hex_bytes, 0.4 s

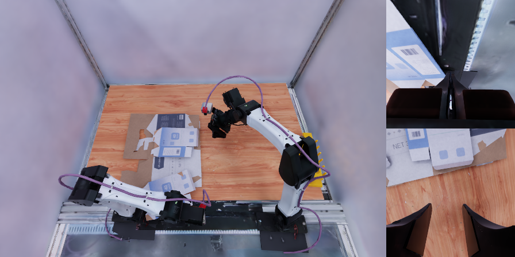R 83 812 498, -64 76 14, 23 1 97, 52. L -118 895 131, -3 100 2, 4 2 -100, 0. Camera 953, -2 85 53, 100 2 0

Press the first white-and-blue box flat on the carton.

8008008008008008006628078219077FD8097FFFFF
